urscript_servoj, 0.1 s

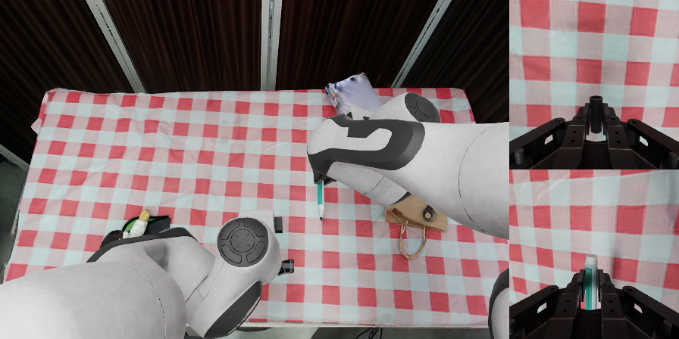R joints -32 9 41 -148 30 155 -64, 439 -140 82, 0 32 -95, 1 -95 -32, 14. L joints -44 -6 -8 -170 -16 169 -84, 223 -12 72, 3 -10 -99, 4 -99 10, 14. Camera 109 -7 895, 39 3 -92, 5 -100 -1
servoj([-0.5609, 0.1649, 0.7191, -2.5813, 0.5294, 2.7059, -1.1256]) # right
rq_move(213) # right
servoj([-0.7606, -0.0960, -0.1460, -2.9605, -0.2725, 2.9499, -1.4635]) # left
rq_move(213) # left

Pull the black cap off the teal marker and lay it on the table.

servoj([-0.5573, 0.1331, 0.6304, -2.5826, 0.3594, 2.6710, -1.0166]) # right
rq_move(255) # right
servoj([-0.7050, 0.0347, -0.1599, -2.8581, 0.0084, 2.8947, -1.7061]) # left
rq_move(254) # left
